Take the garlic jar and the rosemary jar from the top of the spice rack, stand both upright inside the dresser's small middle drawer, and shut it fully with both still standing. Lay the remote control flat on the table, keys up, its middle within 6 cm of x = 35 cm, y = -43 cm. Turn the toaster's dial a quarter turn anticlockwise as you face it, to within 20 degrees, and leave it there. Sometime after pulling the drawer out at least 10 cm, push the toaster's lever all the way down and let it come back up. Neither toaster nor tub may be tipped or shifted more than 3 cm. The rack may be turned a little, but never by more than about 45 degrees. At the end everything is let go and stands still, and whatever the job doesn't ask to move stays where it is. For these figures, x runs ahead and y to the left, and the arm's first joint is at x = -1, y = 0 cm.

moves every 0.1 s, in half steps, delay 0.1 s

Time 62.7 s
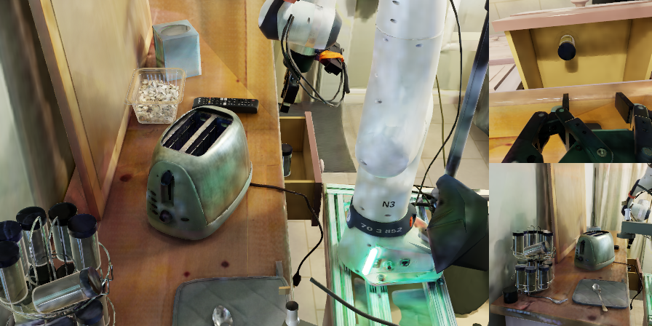C537 R526713593477597503492501400064e564576502

R440402374491504507500
R423384360492504505500
R416376350494504502500
R422378350496506500500
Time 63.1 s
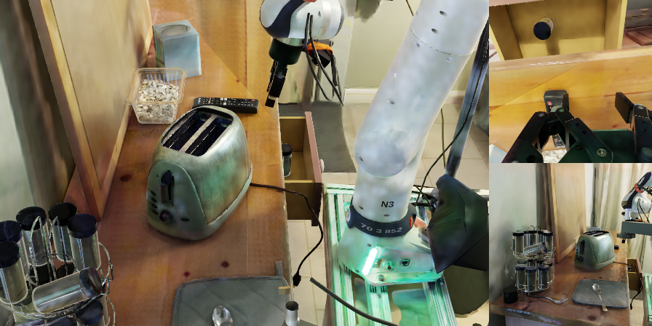C537 R514699578475597501491499400064e583575491

R428386349496506498500
R432396353498506496500
R436408353500506494500
R436418351500506494500
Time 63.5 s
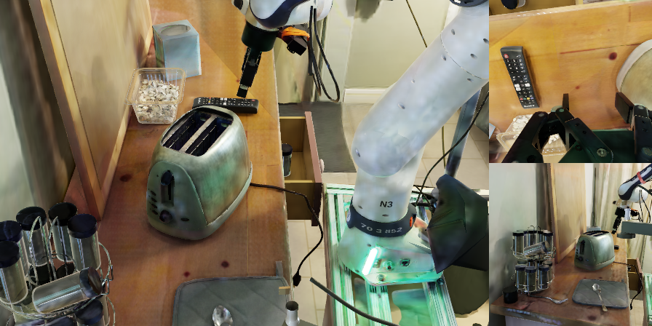C537 R496679555473596501490499401064e596578478

R438428344500504494495
R437434340498506494495
R439442336496506494500
R441444334496506494500
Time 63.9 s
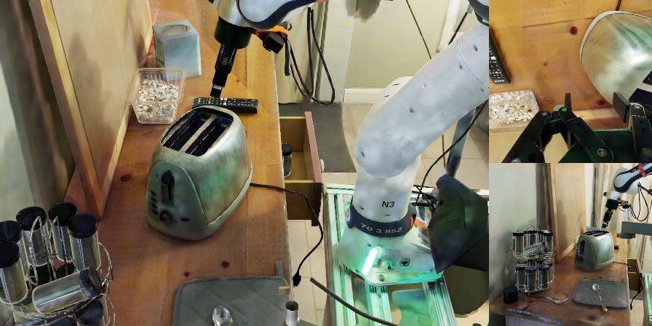C537 R482667532473596503490500401059e602580472

R441448334496506494500
R443452334498508494500
R445458334498508494500
R447464334498508494500
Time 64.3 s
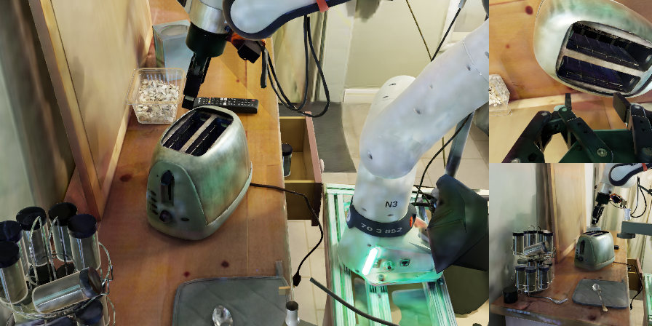C537 R471660509471596503489500401059e603581471

R449470334498508494500
R447476334497508492500
R445482332497508492500
R443486332497508492500
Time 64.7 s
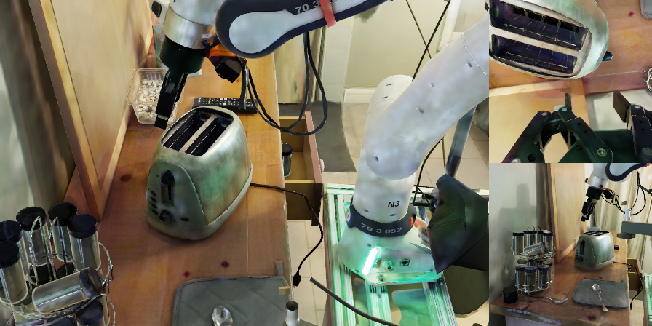C537 R461653479468595504487500401059e600580470

R442490330497508492500
R440492330497508492500
R440494330497508492500
R438496330500508494500
